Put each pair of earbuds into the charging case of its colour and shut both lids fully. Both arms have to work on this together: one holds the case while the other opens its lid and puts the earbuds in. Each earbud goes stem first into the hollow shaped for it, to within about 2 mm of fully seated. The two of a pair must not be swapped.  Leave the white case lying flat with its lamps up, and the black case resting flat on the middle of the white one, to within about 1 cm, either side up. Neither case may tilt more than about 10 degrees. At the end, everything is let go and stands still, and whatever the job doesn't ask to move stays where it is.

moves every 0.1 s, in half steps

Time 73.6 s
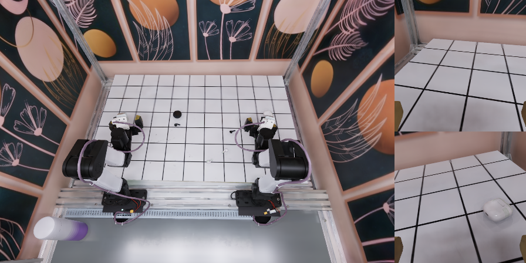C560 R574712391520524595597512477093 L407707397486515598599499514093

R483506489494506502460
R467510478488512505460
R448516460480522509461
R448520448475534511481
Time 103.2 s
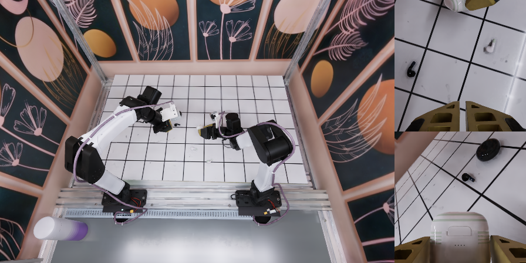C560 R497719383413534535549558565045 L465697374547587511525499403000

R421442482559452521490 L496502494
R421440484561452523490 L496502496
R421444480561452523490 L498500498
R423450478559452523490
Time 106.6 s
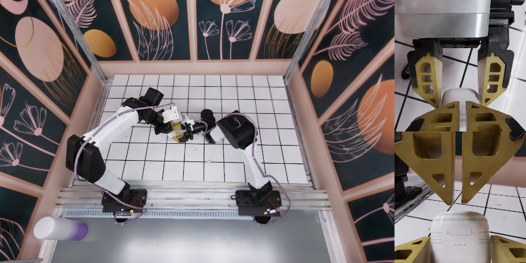C560 R463709373403500476476500597045 L466700373547588509524498403000

L488538501
L484530503
L484524501
L482520501
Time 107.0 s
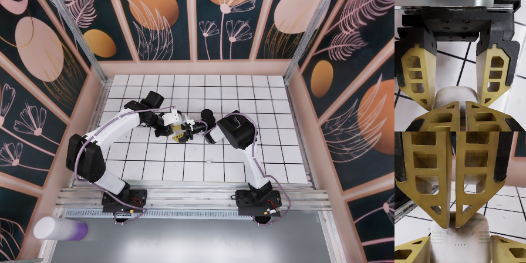C560 R463709373403501476476500597045 L465704372546588508524496403000

L478512503
L474508501
R500496500 L470506497
R500494500 L468504494
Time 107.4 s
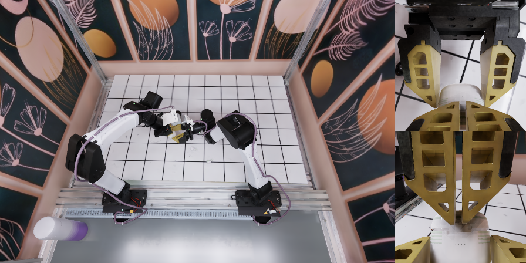C560 R463710373403501476476502597045 L464705373547588509525497403000

R500494500 L465504490
R500494500 L465502488
R500494500 L467496486
R500494500 L469488485
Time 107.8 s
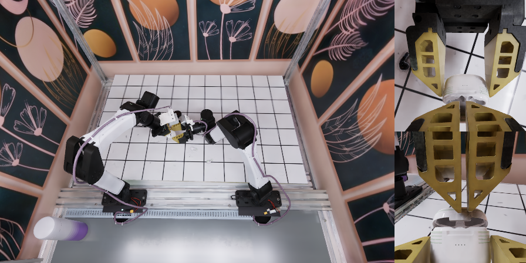C560 R463710373403501476476502597045 L461704373547588510526498403000

R500494500 L473474483
R500494500 L475460483
R500494500 L481460487
R500494500 L486466493
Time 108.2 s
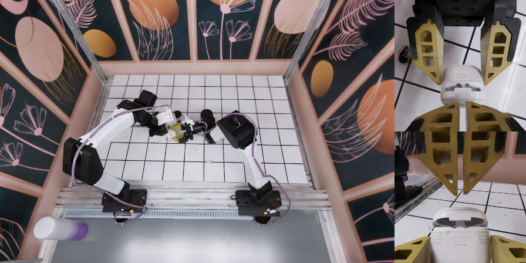C560 R463710373403501476476502597045 L459702372546589509526497403000

R500494500 L488478493
R500496500 L490484492
R500496500 L490482494
R500496500 L490482496
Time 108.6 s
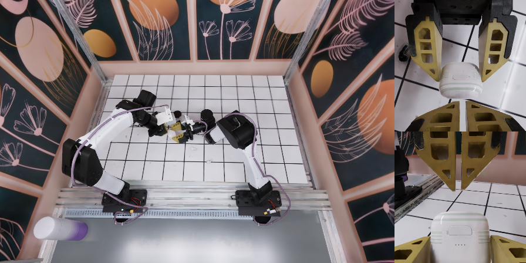C560 R463710373403501476476501597045 L458701371545589509526497403000

L492484496
L498490498
L502496498
hold
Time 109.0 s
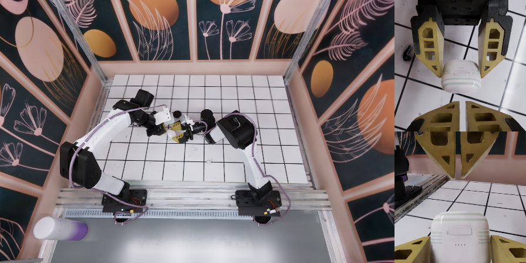C560 R463710373403501476476501597045 L458699371546588510525498403000

hold
L512498503
L520496505
L528496509502500502500
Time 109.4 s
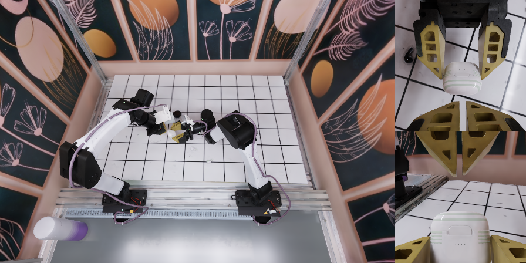C560 R463710373403501476476501597045 L458698371547587511525499403000

L528500509
L528508507
L525512511496494504500
L523514513496494506500
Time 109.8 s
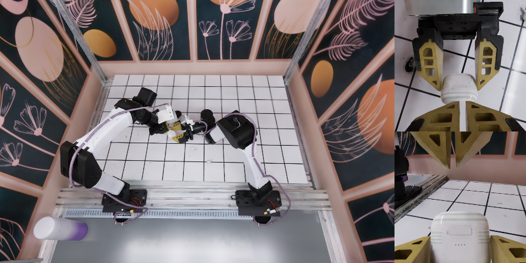C560 R463710373403501476476501597045 L462696371548587511523500403000

L525514515498494506500
L519514515498494506500
L513516513498492506500
L507516514500492506500
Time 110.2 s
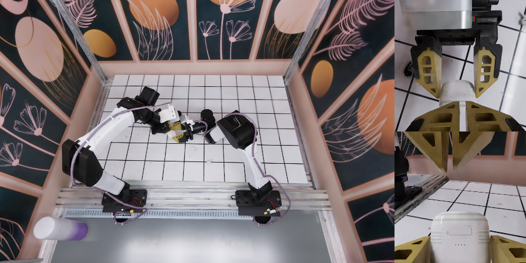C560 R463710373403501476476501597045 L464696371549587511523499403000

L507516512500494506500
L507516512500494506500
L507516512500494506500
L507514512500496504500
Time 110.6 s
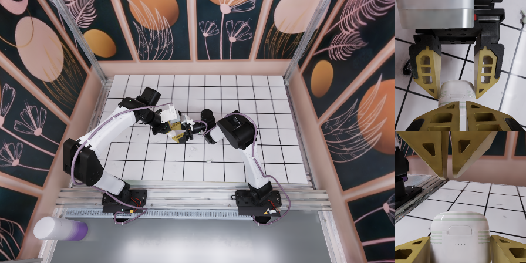C560 R463710373403501476476501597045 L464697372547588510524498403000

L505510512
L502502510
L502500506
hold
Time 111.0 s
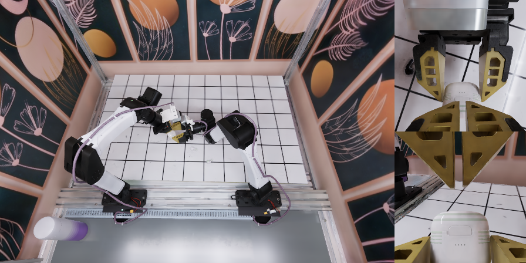C560 R463710373403501476476501597045 L465698373546588512526499403000

hold
hold
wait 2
L506520500
L510540502
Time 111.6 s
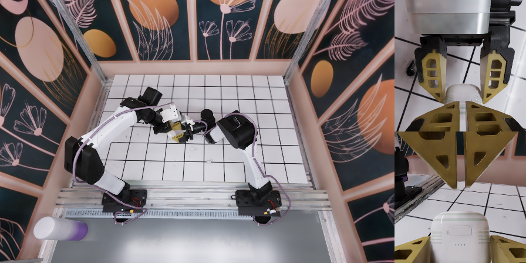C560 R463710373403501476476501597045 L465698374546588513525500403000

L504546498
L494550492
L486540491
L482532493
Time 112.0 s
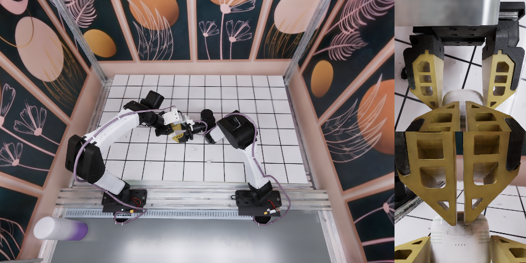C560 R463710373403501476476501597045 L466703373546588512525500403000

L478526491
L478520491
L474514491
L469512487
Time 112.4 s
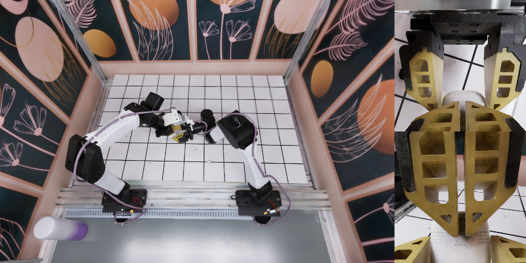C560 R463710373403501476476501597045 L466705374547587512525500403000

L463510484
L459510480
L457508480
L457510476496500506500
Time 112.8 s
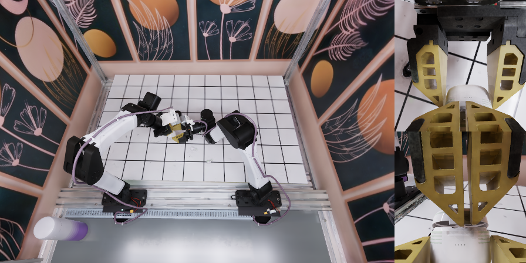C560 R463710373403501476476501597045 L464704374548587514526501403000

L459502474494500506500
L461496472494502506500
L461484472494502506500
L463470472494502504500
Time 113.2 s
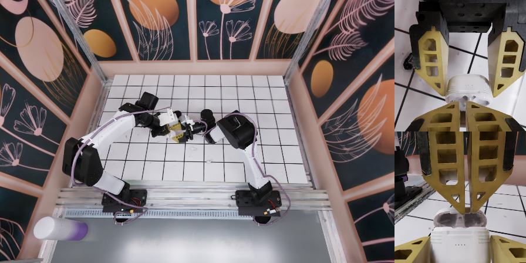C560 R463710373403501476476501597045 L461704373547588513526500403000

L471470475
L477470483
L481478483
L483484485
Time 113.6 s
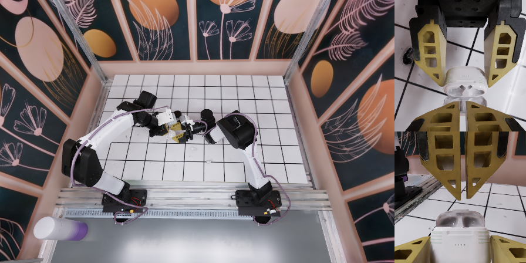C560 R463710373403501476476501597045 L459702372546588512526499403000

L485484485
L485482487
L487484489
L494490492
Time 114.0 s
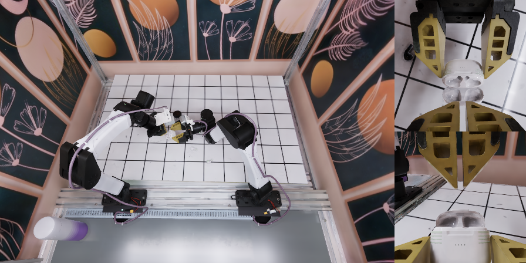C560 R463710373403501476476501597045 L457700371545588512526500403000

L500498494
L502500498
hold
hold
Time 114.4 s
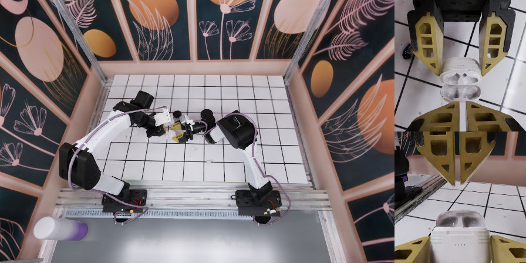C560 R463710373403501476476501597045 L457700370546588512525500403000

hold
hold
R522500499500504498490
R546500496500508494490
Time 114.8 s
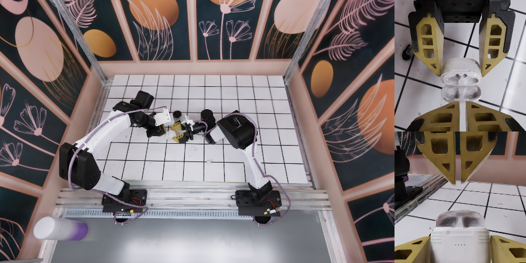C560 R464710372403501476476501597045 L457700370546588511525499403000

R572500493500512490490
R586498496501516488490
R574504499501514488490
R574514491497512486490 L510512500500504498535
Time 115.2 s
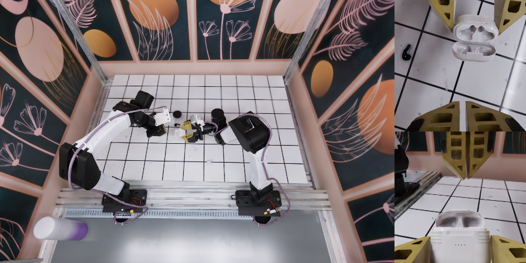C560 R476706372401505485485498599045 L457700370546588511525499403005

R577522486495512484490 L520524497500508494535
R575526482493512484490 L526530495500510494522
R579520484493512484490 L538548490500518490500
R583520484493512484490 L545566486499524486500
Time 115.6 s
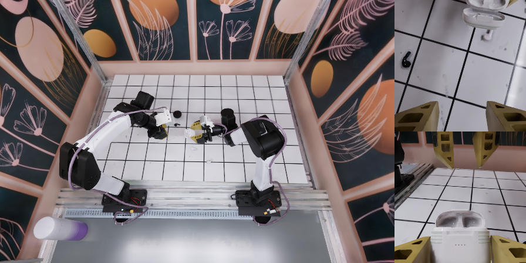C560 R488706371401511495494497600045 L460701371550586511522499402033

R579522480491510484490 L551572484497528486500
R581524476491508484490 L557574483499530484500
R583528470487506485490 L561570485501532482500
R578528466485506487490 L559566483501530482500
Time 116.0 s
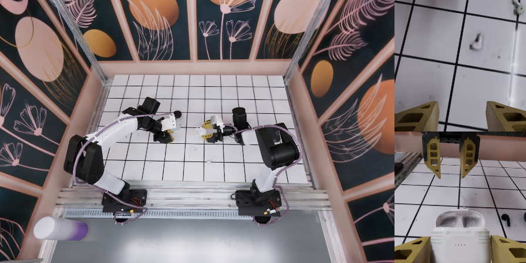C560 R501706373402518506505494600045 L466710369557582503509497400033

R550526466484500491490 L561570483501530480500
R522526463484494497490 L559568481503530480500
R504524464482490499490 L555566479501530480500
R501518470484490501490 L541548482501522486500
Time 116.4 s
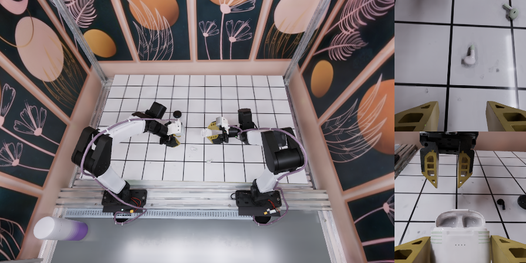C560 R506707371403523508507495600045 L473718368564577496497497400033

R501512474486492503490 L537542484501520488500
R499508478488492505490 L533540480502518490500
R499506482490494504490 L531546477498518490500
R499506486492494502490 L525548475498516492500
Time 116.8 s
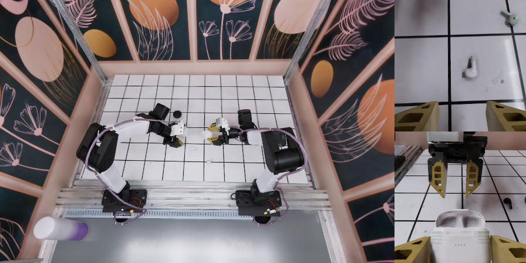C560 R506708370403522506505498600045 L477721368567574494491499400033

R500506490492496502490 L521544475496514494500
R500506494 L519540475498514494500
R500504500 L519540475496514496500
R500506502 L517540473496512496500
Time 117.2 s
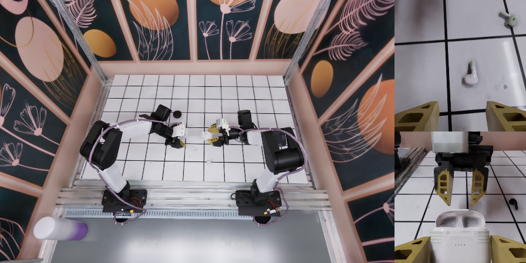C560 R506708368402521503503500600045 L480723368569572491487500401033

R500506502 L515540473496512496500
R500504502 L511534475496510498500
L507532476496508500500
L505530474494506500500
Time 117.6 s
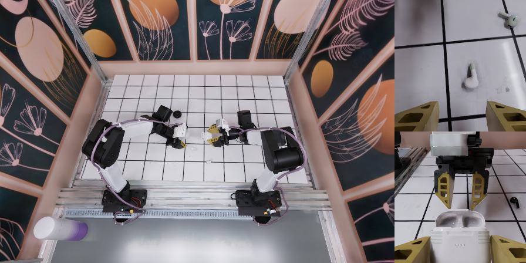C560 R506709368402521503503501600045 L481724368570571490485501401033

L505528474494506500500
L505530474494506500500
L503530472492506502500
L501526476494504502500
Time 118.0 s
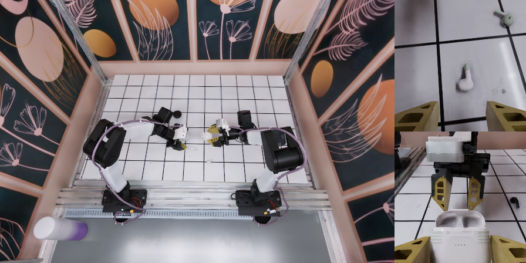C560 R506709368402521503503501600045 L481727365570571487483499401033

L501514488
L500504496
hold
hold
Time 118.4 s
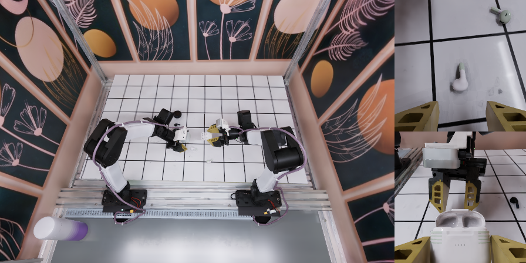C560 R506709368402521503503501600045 L482728365570570487482499402033

hold
hold
L512508497
L524516497
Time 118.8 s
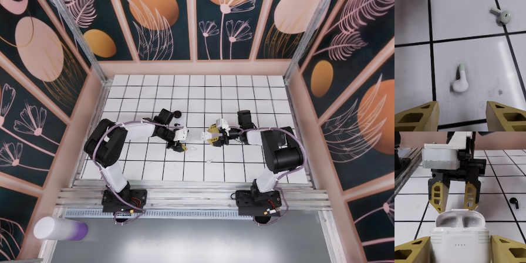C560 R506708368402521503503501600045 L483728364570570486481499402033

L522516497
L522516501
L518512507498494502500
L520514507498494502500
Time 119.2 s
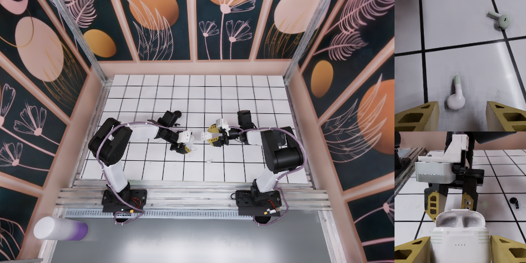C560 R506708368402521503503501600045 L486731363570570484479499402033

L516510509498494502500
L511504514500492502500
L505498516502492502500
L503502516502492502500
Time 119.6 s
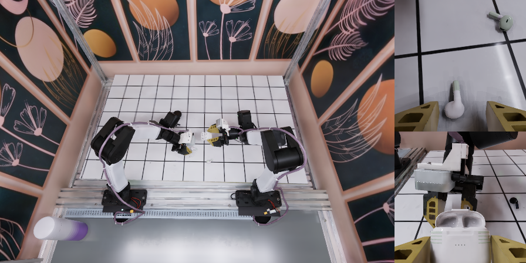C560 R506708368402521503503501600045 L487732362570570484479498402033

L503510514502494502500
L501512512502494504500
L498516510500494504500
L498518508500494504500
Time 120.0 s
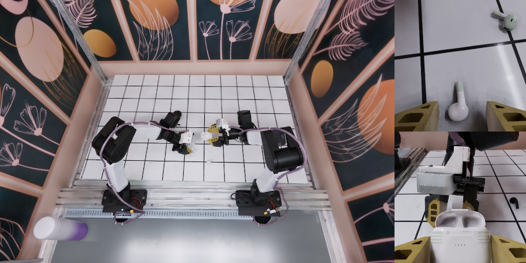C560 R506708368402521503503501600045 L488733363571569484479499402033

L498518508500494504500
L496514508500494504500
L498508508500494504500
L498504508500494504500
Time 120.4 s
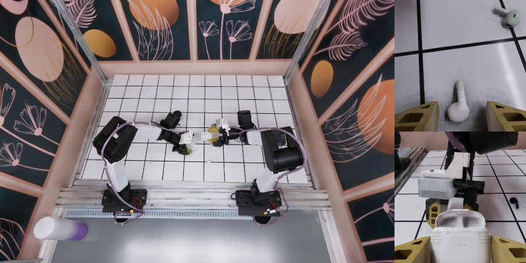C560 R506708368402521503503501600045 L488735363571569485479499402033

L496506506500494504500
L496506506500494504500
L496506506500494504500
L496504506500496504500
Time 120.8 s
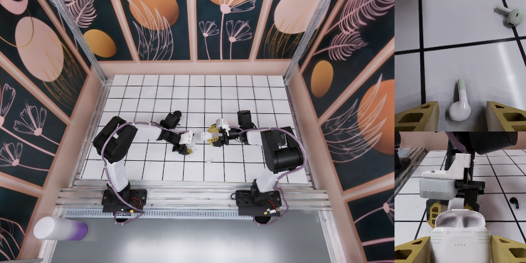C560 R506708368402521503503501600045 L488735363570569485481499402033

L498502504
L498502504
L498502504
L498502504
L498502504
L498502504
L498502504
L498502504
L498502504
hold
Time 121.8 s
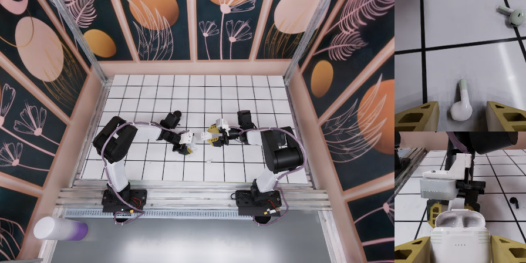C560 R506709368402521503503501600045 L488735364570570486481499402033

hold
L498500500498500502477
L498498500498500502477
L498498496498500500488
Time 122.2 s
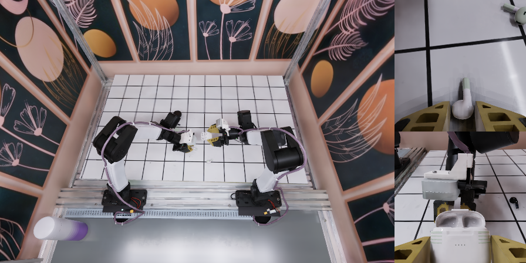C560 R506709368402521503503501600045 L488735365570571487482500402015

L500498494
L500498494
L498498494
L498498494496502500506
L498498494
L500498496
L500498496
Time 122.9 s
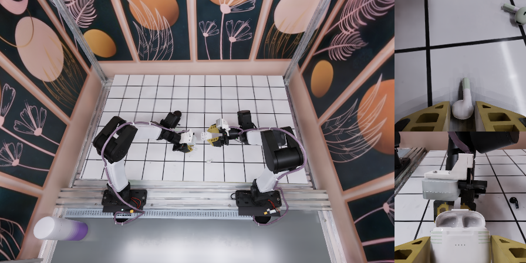C560 R506709368402521503503501600045 L488735365569571487482500402015

L500498496
L500498496
hold
hold
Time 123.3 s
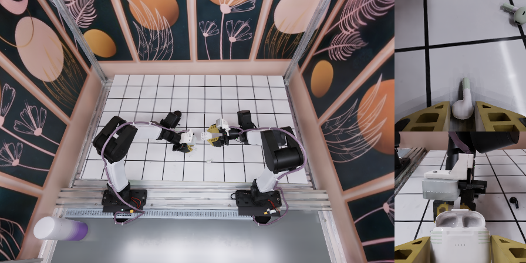C560 R506709368402521503503501600045 L488735364569571487482499402015

hold
L502498498
hold
L502498496
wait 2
L494478498
L488456501502500498500
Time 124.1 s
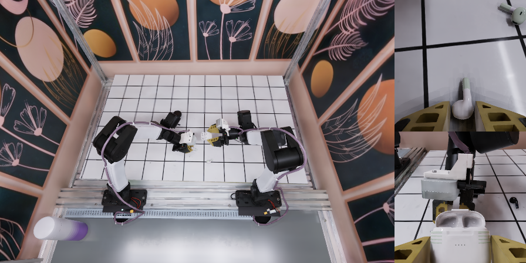C560 R506709368402521503503501600045 L487735363569571485482497402015

L466438504506498504500
L448420510512496507500
L443414519518494509500
R486500503500498500490 L433420525523492513500
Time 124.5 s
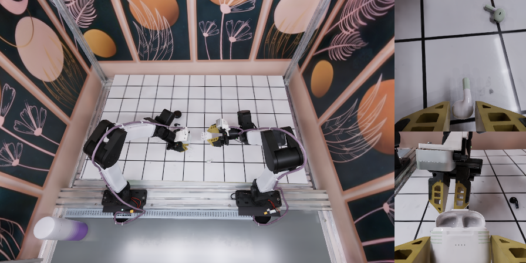C560 R506709368402521503503501600045 L481726363566574486483496401015

R470500503500496502490 L425434522523492517500
R458500504500494504490 L413442522523492521500
R464496506502494504490 L435454519521494517500
R456492510502494508490 L437452519521496517500
